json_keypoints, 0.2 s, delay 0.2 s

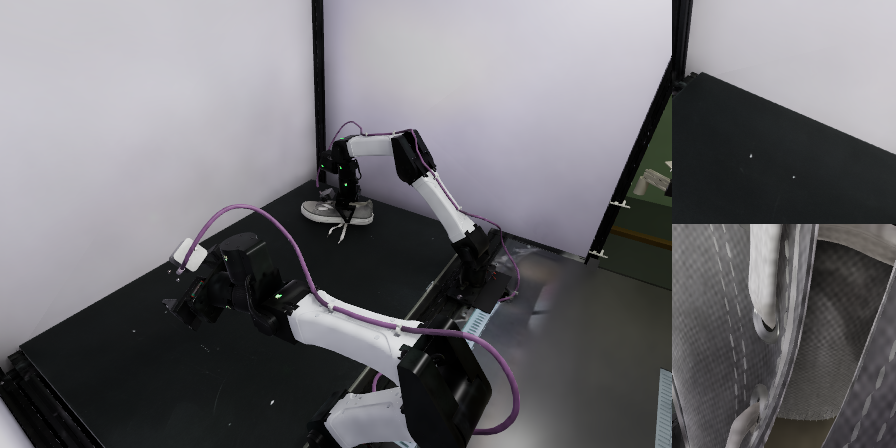R 457 -356 38, -6 -2 -100, 42 -91 0, 67. L 336 325 271, 96 15 -23, 21 -92 32, 87. Camera -208 594 740, 51 -67 -54, -80 -60 -1
{"right": {"points": [463.5, -353.6, 157.6, 438.5, -316.9, 38.0, 474.9, -395.5, 37.7]}, "left": {"points": [220.5, 307.9, 298.5, 347.6, 275.8, 288.7, 324.6, 374.9, 254.1]}}

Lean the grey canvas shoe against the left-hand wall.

{"right": {"points": [465.6, -353.9, 164.0, 452.4, -336.2, 43.9, 471.5, -377.6, 44.3]}, "left": {"points": [220.5, 307.9, 298.7, 347.6, 275.8, 288.9, 324.6, 374.9, 254.3]}}
